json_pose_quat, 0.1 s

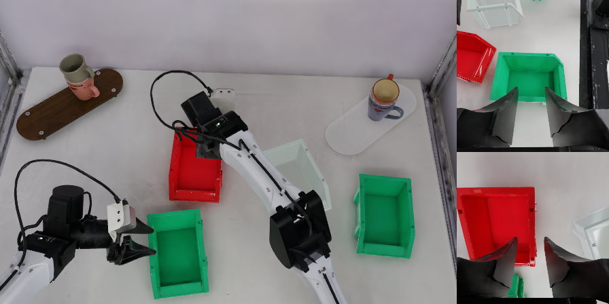R 470 -11 103, 55 -2 -84, -2 -100 1, 42. L 225 123 138, 19 -93 -32, -98 -21 2, 41. Camera -179 -64 1196, 51 2 -86, 5 -100 0
{"right": {"position": [0.470, -0.011, 0.103], "rotation": [0.009, 0.958, -0.006, 0.286], "gripper": 0.042}, "left": {"position": [0.225, 0.123, 0.138], "rotation": [0.374, 0.636, -0.504, 0.449], "gripper": 0.041}}

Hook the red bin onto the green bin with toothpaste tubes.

{"right": {"position": [0.477, -0.009, 0.079], "rotation": [0.001, 0.956, -0.003, 0.293]}, "left": {"gripper": 0.042}}
